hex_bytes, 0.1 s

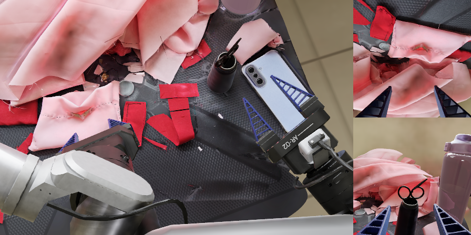R 143 766 234, -63 -12 76, 77 -17 61, 59. L -141 780 168, -21 83 52, -92 2 -40, 60. Camera 932, 0 97 24, 100 0 0

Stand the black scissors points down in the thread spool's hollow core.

8008008008008008006A88058127EF8008008006B2
